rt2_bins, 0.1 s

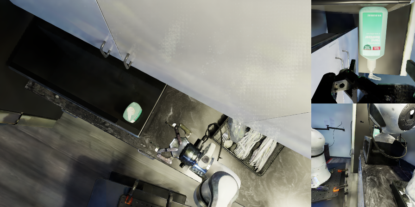R 507 57 443, 33 94 2, -94 33 1, 87. Camera 490 60 1551, 10 3 -99, 29 -96 0

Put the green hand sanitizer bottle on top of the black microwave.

1 128 128 128 128 128 128 0
